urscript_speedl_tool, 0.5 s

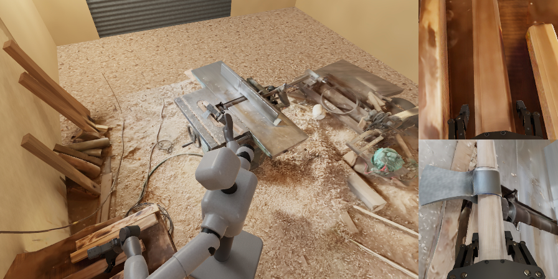R 77 1277 1334, -11 55 83, 60 -63 49, 38. L -517 1264 264, -62 71 -33, -47 0 88, 71. Camera 1327, 0 77 64, 100 0 0

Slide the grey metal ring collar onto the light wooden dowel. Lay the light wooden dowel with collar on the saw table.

speedl(in_tool([-0.026, -0.009, 0.026, 0.46, 0.00, 0.46]), a=5) # right
rq_move(255) # right
speedl(in_tool([-0.012, 0.000, 0.012, 0.00, 0.00, 0.00]), a=5) # left
rq_move(1) # left
